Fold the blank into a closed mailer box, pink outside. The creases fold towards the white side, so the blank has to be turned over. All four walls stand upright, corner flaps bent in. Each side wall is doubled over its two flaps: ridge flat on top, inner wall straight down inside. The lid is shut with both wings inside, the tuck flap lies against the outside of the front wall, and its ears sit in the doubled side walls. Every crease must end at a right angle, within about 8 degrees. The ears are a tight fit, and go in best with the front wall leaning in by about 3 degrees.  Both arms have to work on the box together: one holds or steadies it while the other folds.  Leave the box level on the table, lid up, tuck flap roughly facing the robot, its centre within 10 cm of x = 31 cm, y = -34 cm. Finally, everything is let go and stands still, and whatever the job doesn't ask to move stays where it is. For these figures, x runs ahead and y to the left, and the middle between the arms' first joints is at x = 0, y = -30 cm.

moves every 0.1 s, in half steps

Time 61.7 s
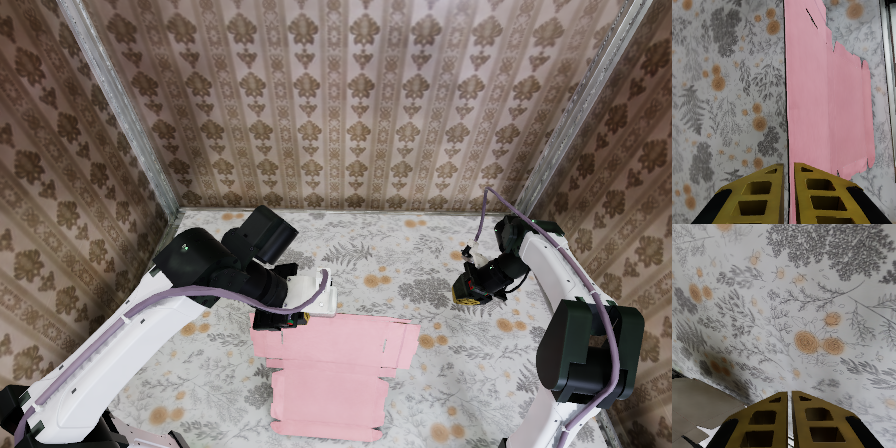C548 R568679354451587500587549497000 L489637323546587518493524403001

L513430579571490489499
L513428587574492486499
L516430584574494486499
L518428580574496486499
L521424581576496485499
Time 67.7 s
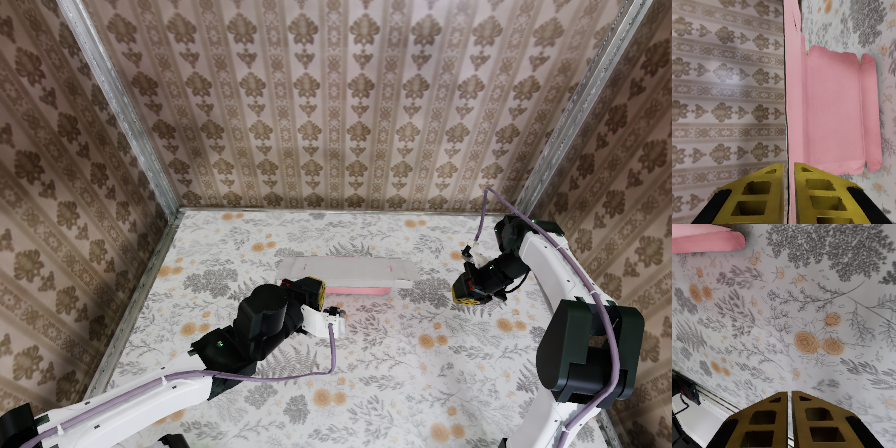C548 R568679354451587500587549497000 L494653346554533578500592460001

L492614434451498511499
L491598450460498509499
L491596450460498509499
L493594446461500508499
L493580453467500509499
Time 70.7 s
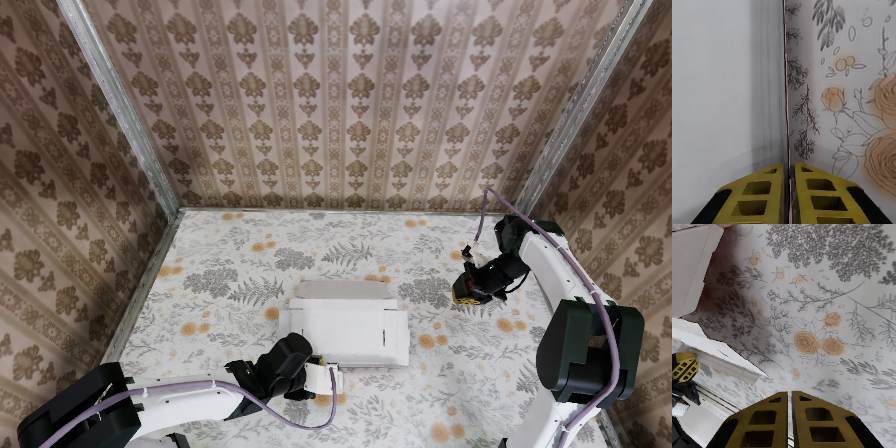C548 R568679354451587500587549497000 L493704324550575543499550413001

L498528484489506505499
L497526485491504504499
L497516490494504502499
L497510492
L500504497
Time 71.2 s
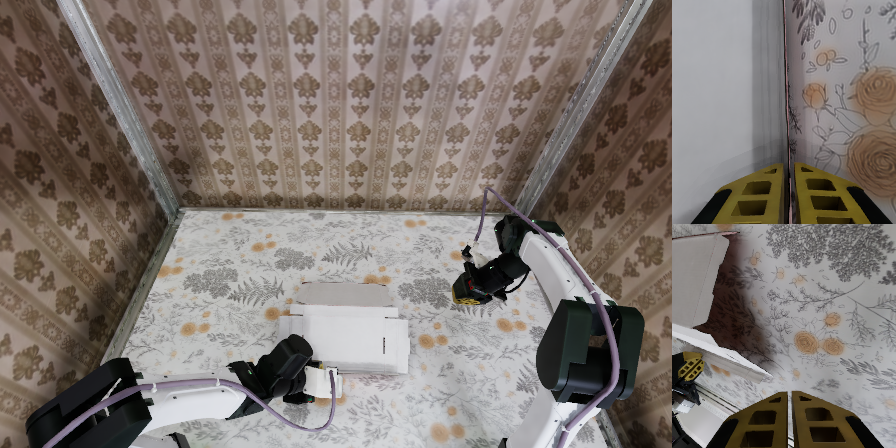C548 R568679354451587500587549497000 L492707322550578538497546411001

hold
hold
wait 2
R470500497
R439498494497498500500
R423498492494498499500
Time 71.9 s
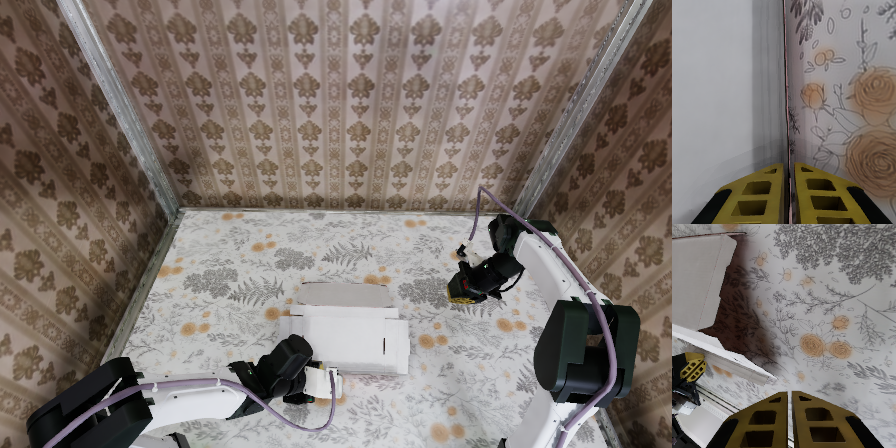C548 R563679355451587499587549499000 L492707322550578538497545411001

R413496486492498499500
R416494486492502499500
R425494488492504499500
R421492490493504497500
R419492494493506497500
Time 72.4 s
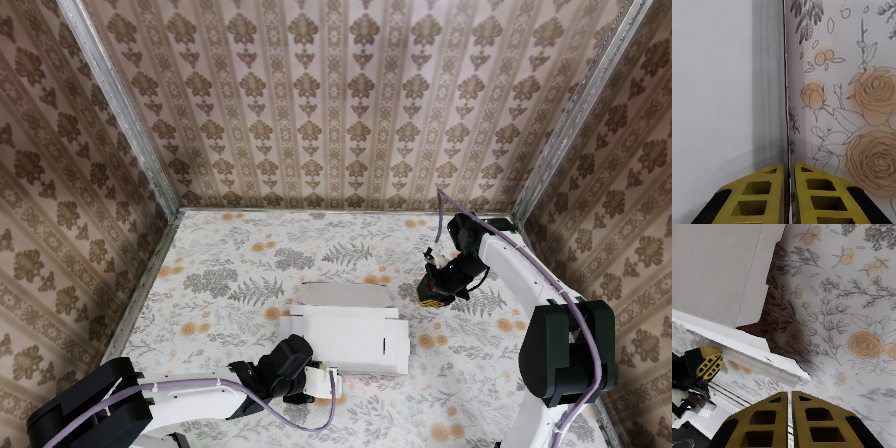C548 R546679352452587492587549500000 L492707322550578538497545411001

R424490498496506498500
R421496503495504496500
R420504508492504496500
R437508508492504496500
R442510505492504496500
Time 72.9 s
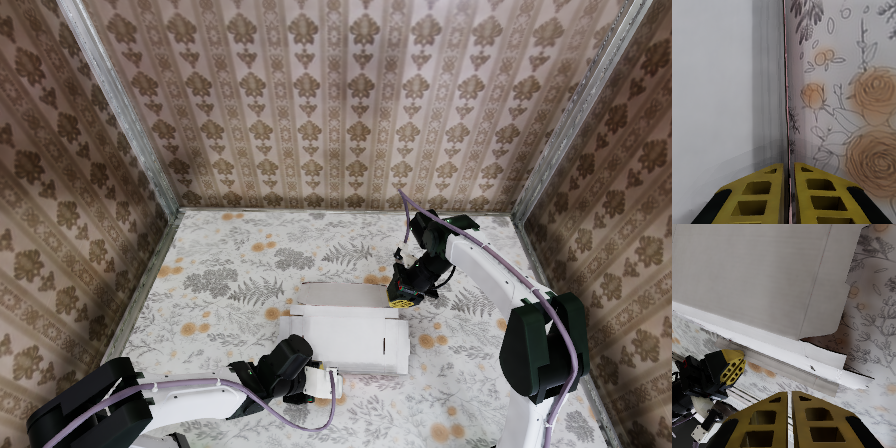C548 R530679351453587487588548500000 L492707322550578538497545411001

R451506503492506496500
R450504506495504496500
R454504504495502496500
R472504503495504496500
R487512502498504497500
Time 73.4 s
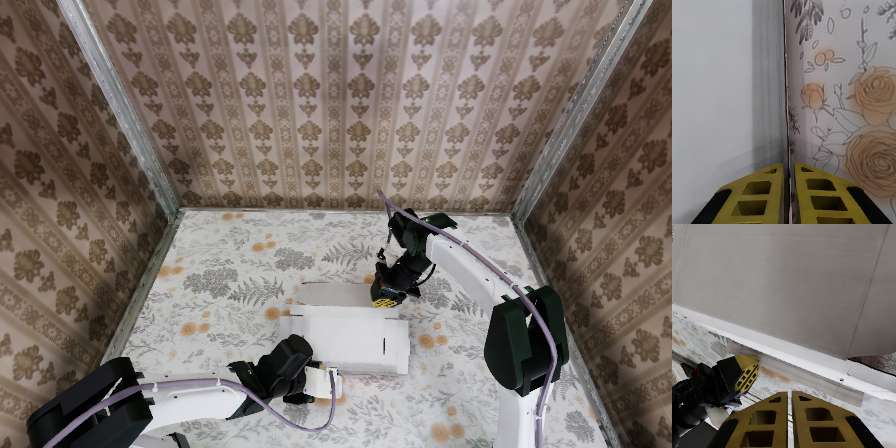C548 R521680352453587485588547500000 L492707322550578538497545411001

R496518501498504497500
R496522501
R494528499
R495534496
R494540495495502496500
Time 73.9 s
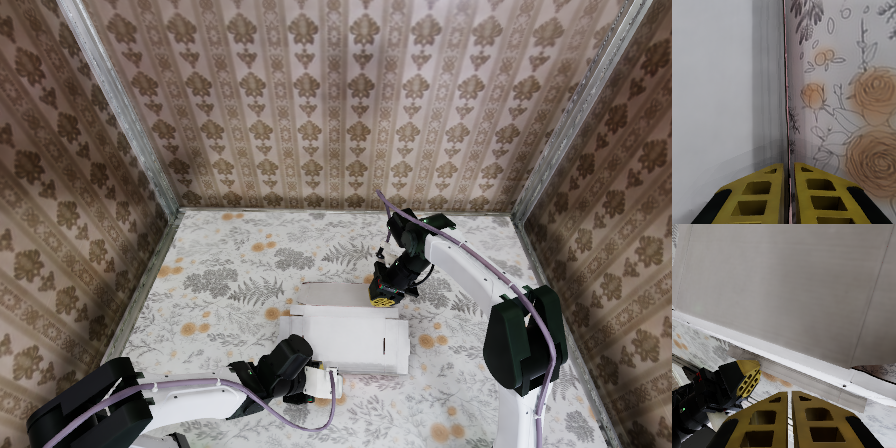C548 R521681353453587486588548499000 L492707322550578538497545411001

R494540492495502496500
R495534494495502496500
R497526492495502496500
R500520493495502496500
R500520493495502496500
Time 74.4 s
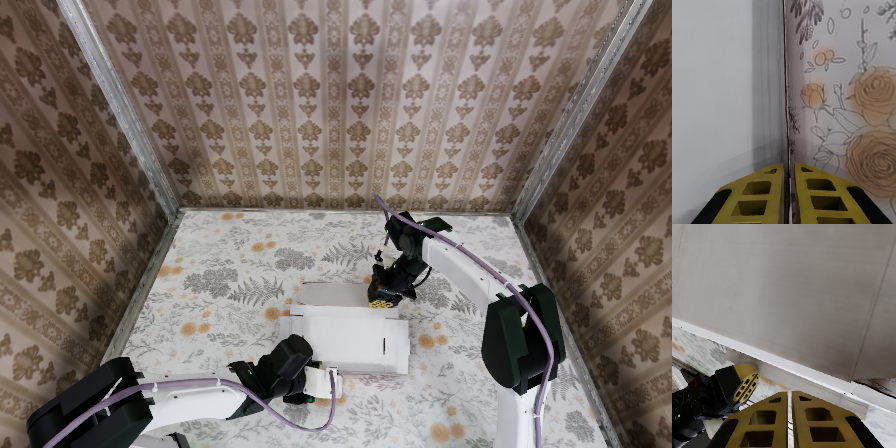C548 R520683353453587486588548499000 L492707322550578538497545411001

R500520490495502496500
R501520492495502496500
R501518492
R499510496
R500504497
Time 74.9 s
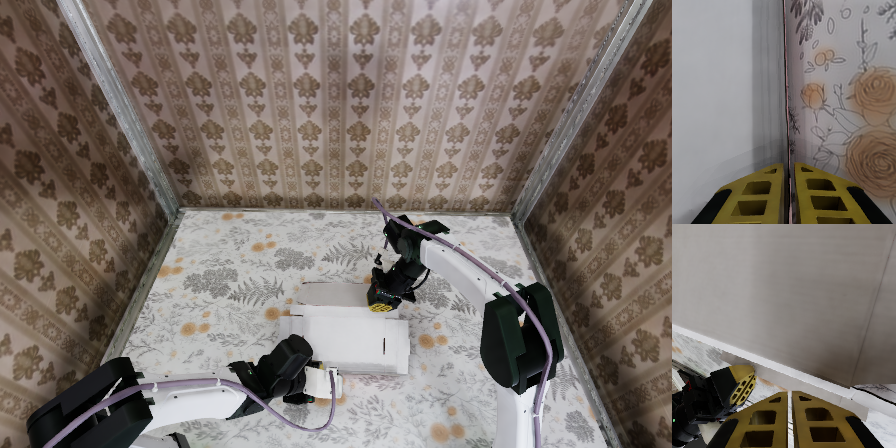C548 R520685352454587484589546497000 L492707322550578538497545411001

hold
hold
R502524513
R503548528
R501568536
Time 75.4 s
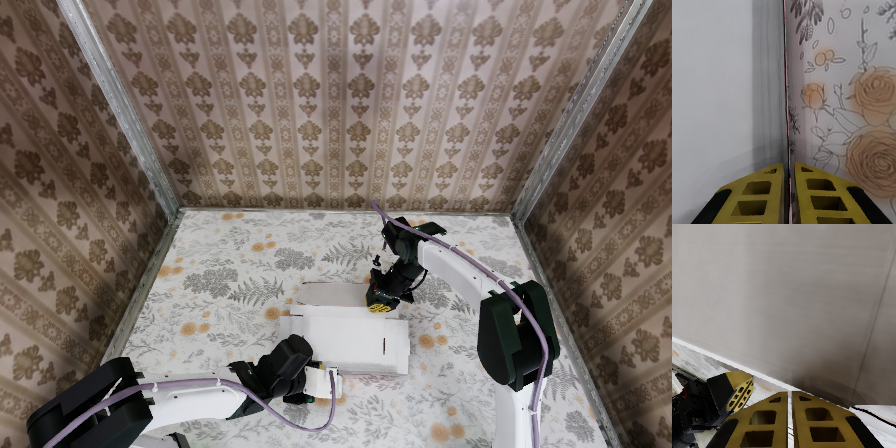C548 R520688353454587484589546497000 L492707322550578538497545411001

R504576539
R504574536
R507566534
R509546526507498503500
R508540521507498503500 L500500500
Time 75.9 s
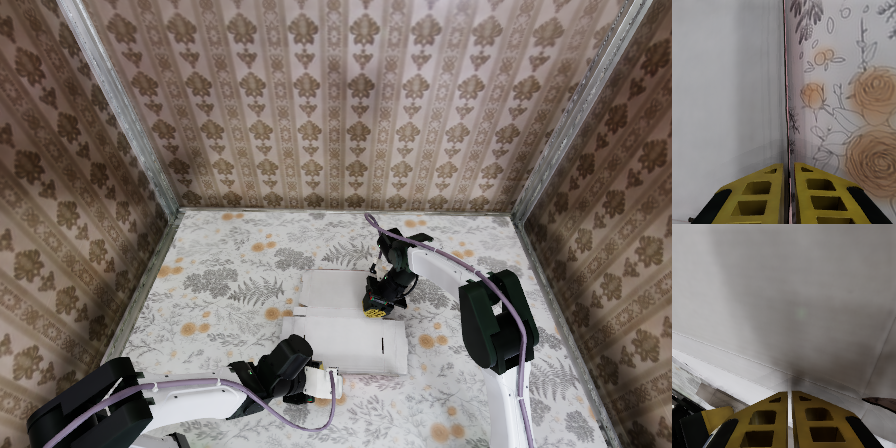C548 R519703357455588483589545495000 L492707322550578538496545411001

R507534517507496503500
R509536516506498501500 L500502500
R509532513
R510528510 L500504500
R510522510
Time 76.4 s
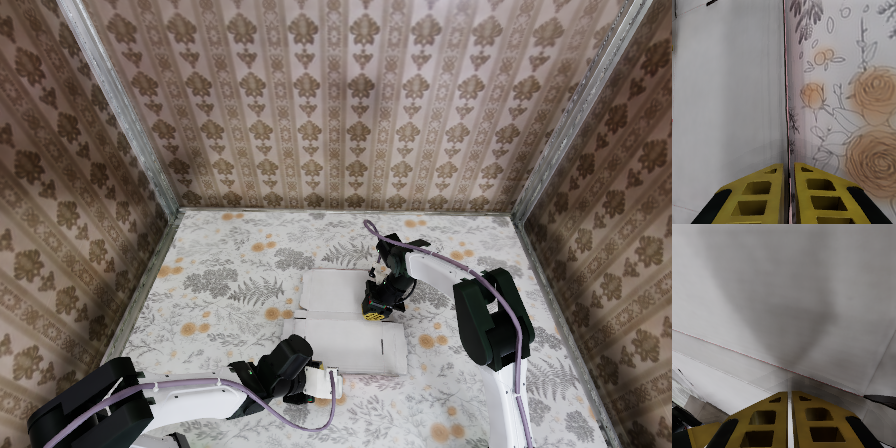C548 R519708358455588484589545496000 L492707322550578538496545411001

R509520509
R509522509
R507522507 L500504500
R509524506 L500504500
R509518506 L497506500
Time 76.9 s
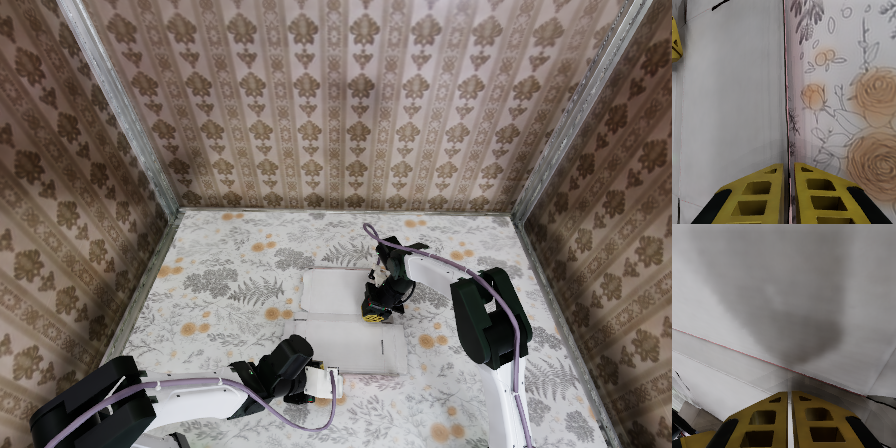C548 R519711358454588485589545496000 L492708322550578538496546411001

R508514504 L497504500
R508514504
R510514503
R510514503
R510514503
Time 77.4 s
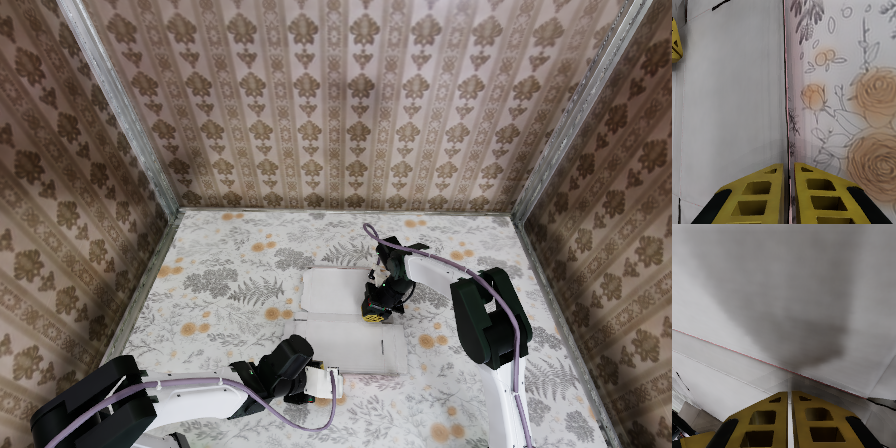C548 R519711359454588485589546496000 L493708322550578538496546411001

R510512503
R508512501 L496502498
R507510503 L496502498
R507510503 L496502498
R506508501 L496502498
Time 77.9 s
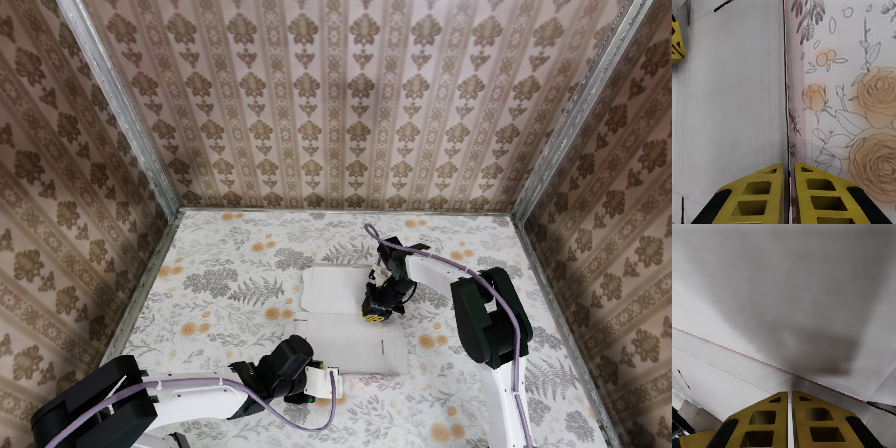C548 R519711359453587485588547497000 L493708322551577538496546411001

R506508501 L498502497
R506508501 L498502497
R506508501 L498502497
R506508501 L498502497
R506508501
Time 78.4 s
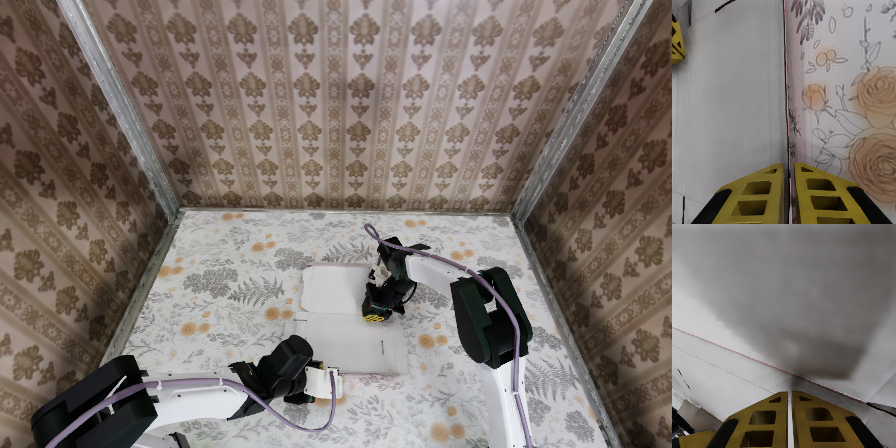C548 R519712359453587485588547497000 L492708322551577538496546411001

R506508501
R506508501
R506508501
R506508501
R506508501
R506508501
R506508501
R506508501
R506508501
R506508501 L498468504492498503499
R506508501 L497434510487498502499
R506508501 L498406521480500502499
R506508501 L499394533477500502499
R506508501 L499398547475500503499
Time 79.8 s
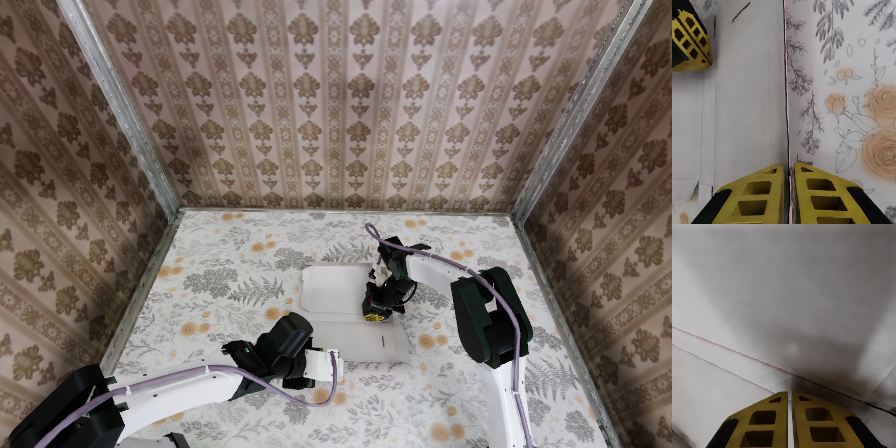C548 R519712359452587485588548497000 L493695326550580532497538408001

R505508496 L498402556477502502499
R504506495 L499414567475502503499
R504508495 L499434570471502504499
R505508494 L498466541475502503499
R504508495 L498488514482504503499
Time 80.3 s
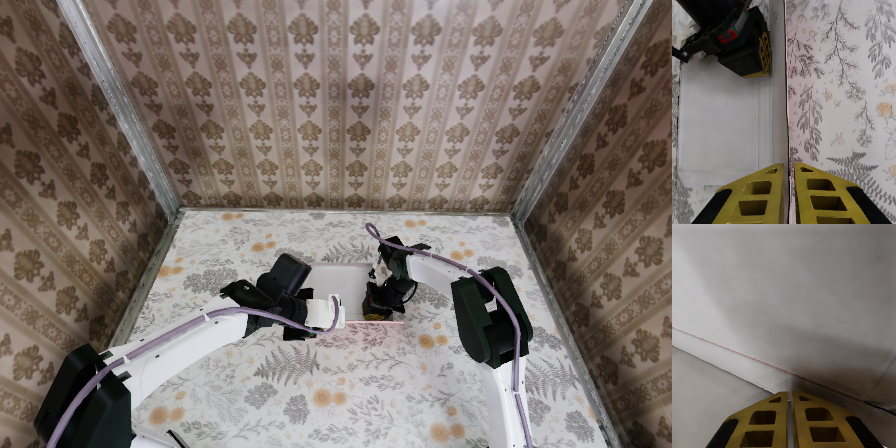C548 R519712360452587486588548497000 L493679340550583526498531405001

R505508494 L496504491485504503499
R505508494 L497504490487504502499
R505508494 L498502494490502503499
R505508494 L498500497490502503499
R505508494 L498500497492502503499
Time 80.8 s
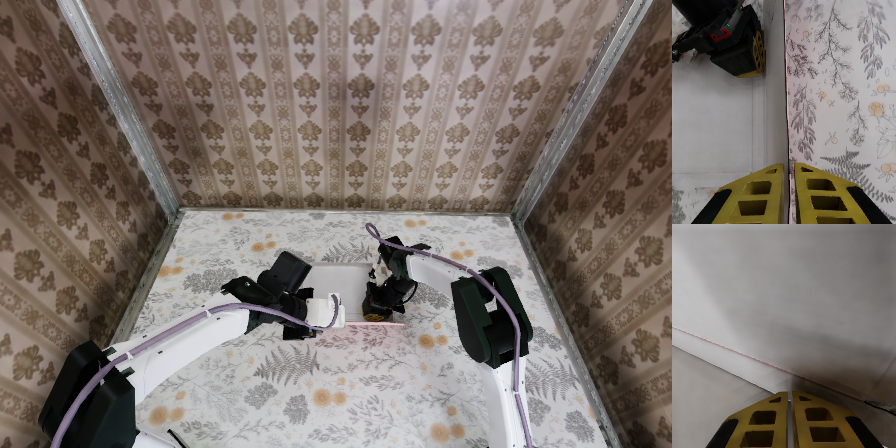C548 R519712360452587486588548497000 L493680339550584521498526403001

R505508494 L498500497
R505508494 L498502494
R505508494
R505508494
R503494498499500498500
R500482500
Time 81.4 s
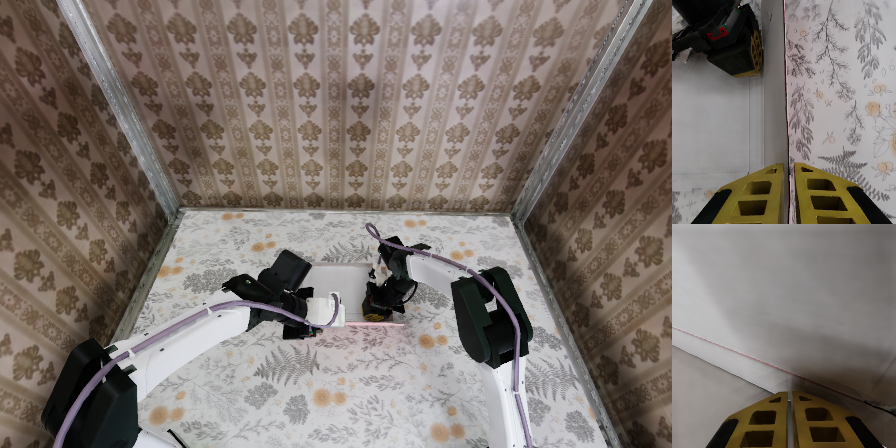C548 R519712360452586486588548497000 L493680339550584520497525403001

R520458508
R539434516498498497500
R563420516501502502500
R573410509507504510500 L502498506
R559418492507502513500 L503496508
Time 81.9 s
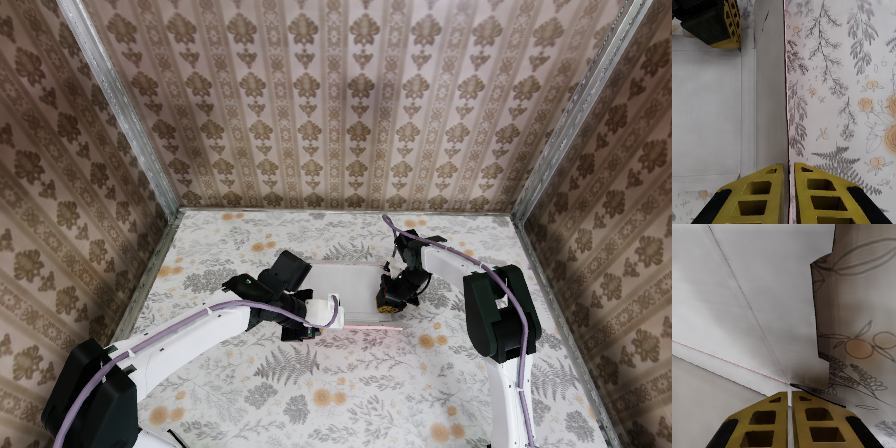C548 R530710364453588487588546494000 L493680338549586518496522403001

R551402485513502518500 L503496508
R545386490518500524500 L503496508
R533386491519500526500 L503496508
R538394495518500529500 L503496508
R533408488514498529500 L503496508
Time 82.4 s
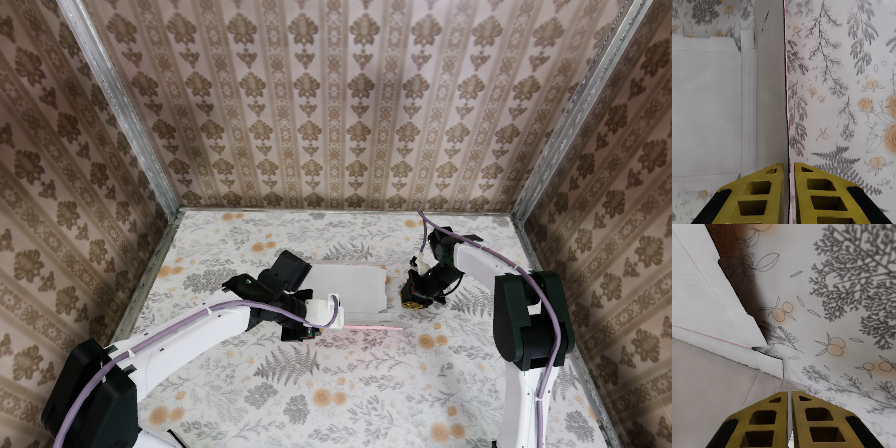C548 R543703365449586495586551494000 L492680338549586518496522403001

R530418483511496529500 L501496509
R510422483509496526500 L503496508
R503420483509496523500 L502496506
R497416482509496523500 L502498503
R500416483511496522500
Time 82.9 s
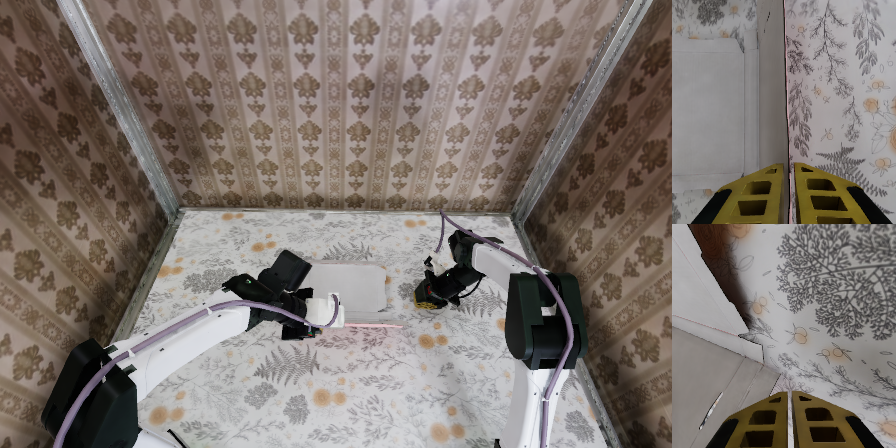C548 R551702365443582497582557494000 L493680339549585520497524403001

R501416484510498520500
R498420484508498519500
R494420485507498520500
R494420485507498520500
R495420486507498520500
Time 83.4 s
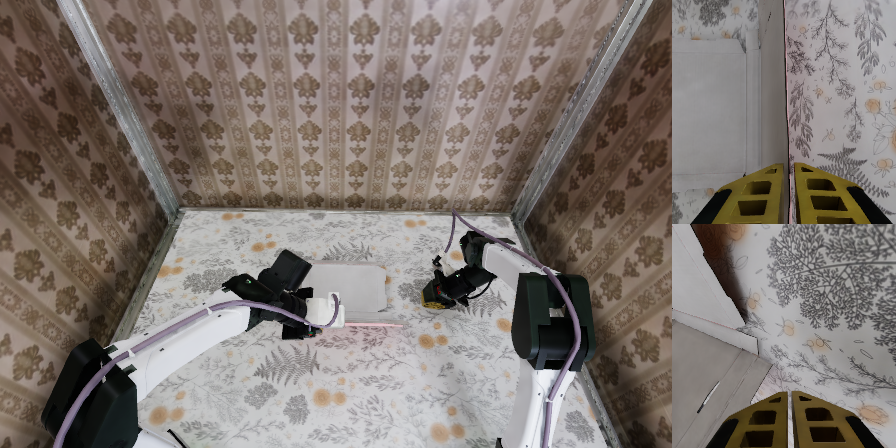C548 R555701364440580498580560495000 L493680339549585520497525403001

R491422487508498519500
R485424489507498517500
R479424488509498516500
R477426489506498515500
R479426488506500515500
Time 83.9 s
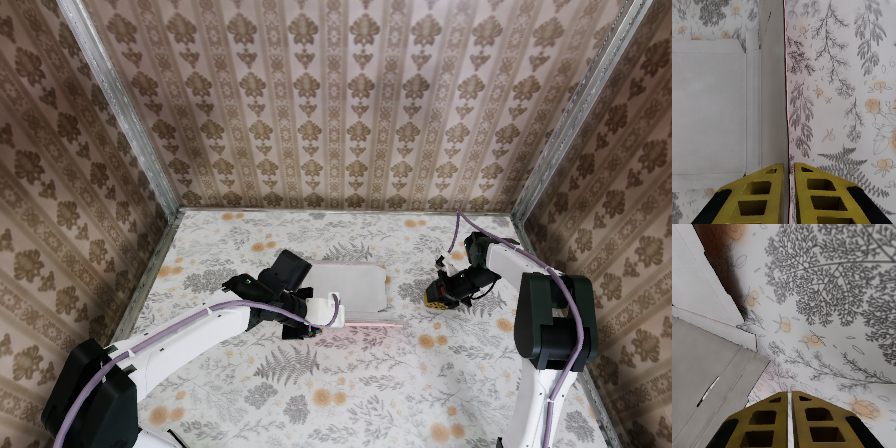C548 R556700364438579498579562495000 L493680339549585520497525403001

R479426488506500515500
R481430491507500513500
R485446493506500508500
R490468497504500505500
R496488501
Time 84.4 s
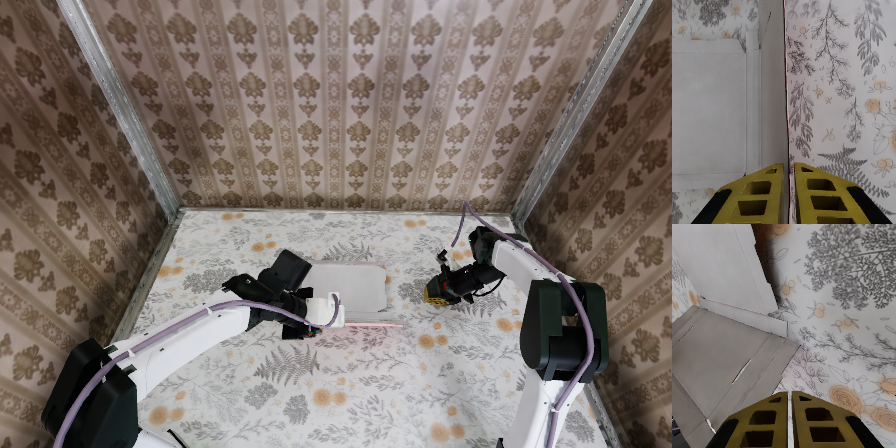C548 R554691362434575501575566497000 L493680339549585520497525403001

R497498502
R499500506
R499502506
R502502506
R502502506
R502500506
R502502506
R502500506
R502502506
R501502504
R502502503
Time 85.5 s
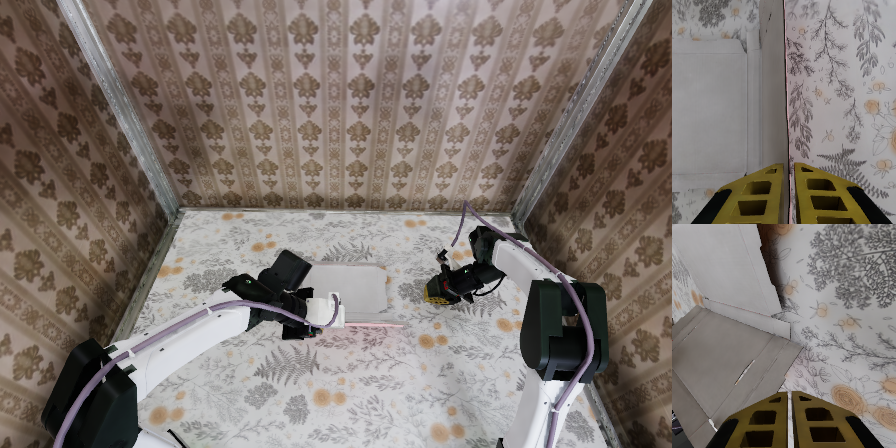C548 R554691362433575501575567497000 L493680339549585520497524403001

R502504503
R502502503
R500502503
R501502504
R502504503
R504504492 L500518476492500499499
R506504481 L499538451483500500499
R506504474 L497544445481500501499
R497510458504504499500 L499554447478498501499
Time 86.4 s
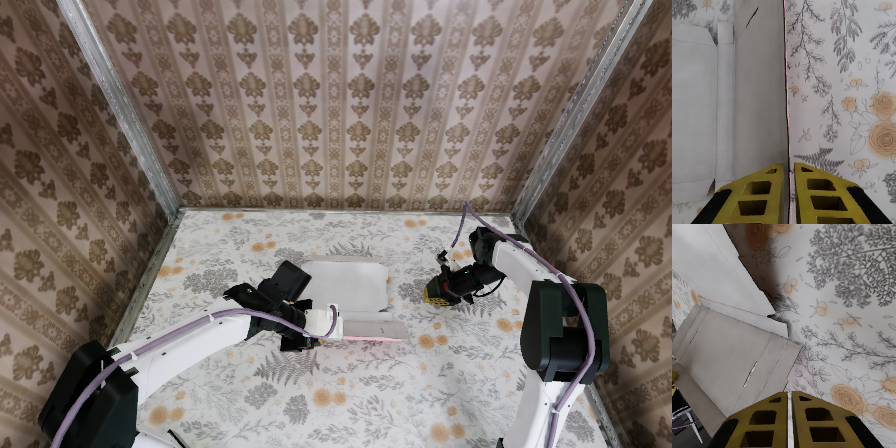C548 R554691361433575501575567497000 L492686333549586513496517402001

R491512450512510499500 L501560453478496501499
R488512452514512499500 L502556459479496498499
R492504479514510499500 L505558469480498500499
R494502499512506499500 L508556480482498498499
R495506504507502500500 L509558486482498498499
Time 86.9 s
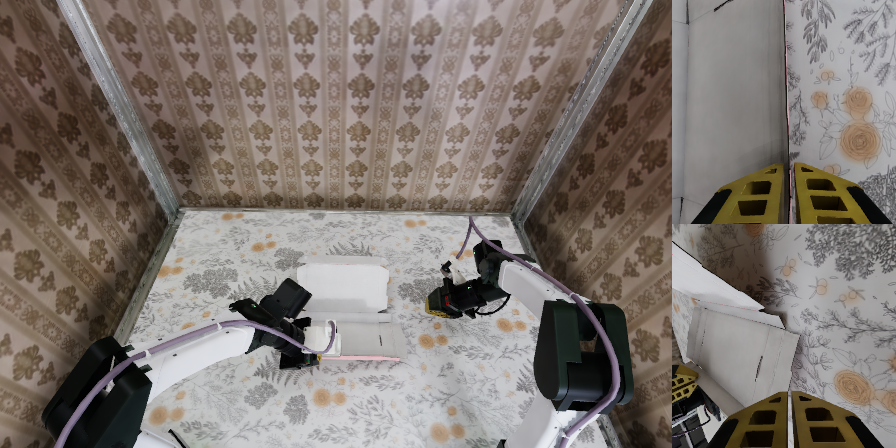C548 R554691355434575509575566497000 L491695326549587505497507400001

R494510495 L508558487483500500499
R495510489 L507548490486500501499
R493510487 L507538493488498501499
R495506489 L504534495488498501499
R498500494 L501534494488498501499
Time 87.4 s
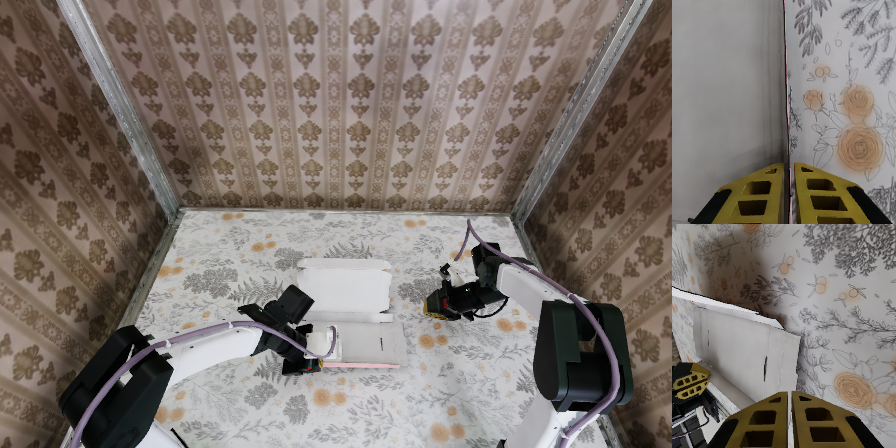C548 R553693355434575509575567497000 L492702325549587499497501400001

R499496498 L501536494488500501499
L503536493488500501499
L503534493488500501499
L501528494490500503499
L499522496491500501499
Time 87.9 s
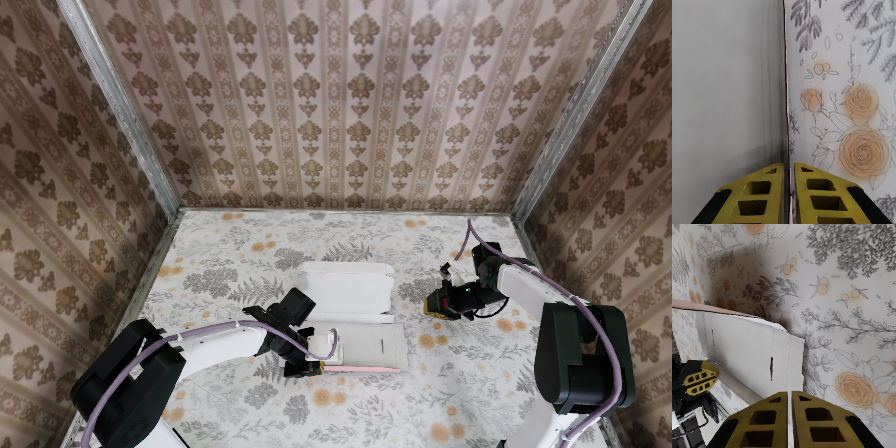C548 R553692355434574510575567497000 L492705324549587497496499400001

L499518496491498501499
L499518496493498500499
L499518496492498503499
L498518497492498503499
L498514497492498503499
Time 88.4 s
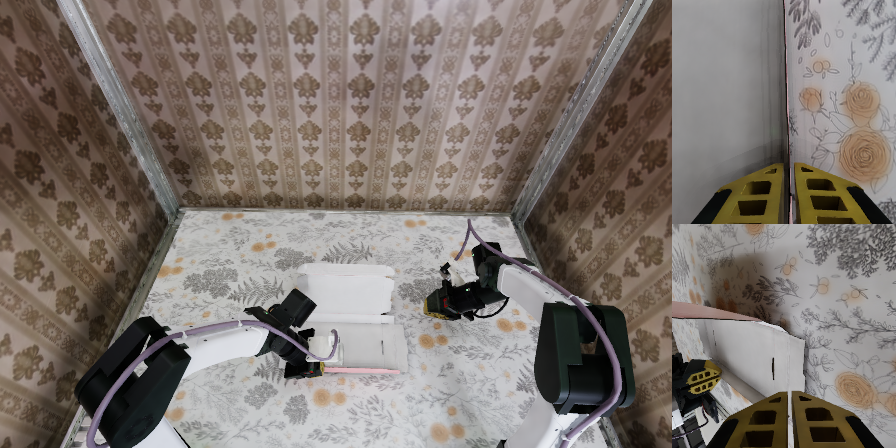C548 R553692355434574510575567497000 L493706324549587496496497400001

L499506498
hold
hold
hold
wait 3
R496504501510490503540
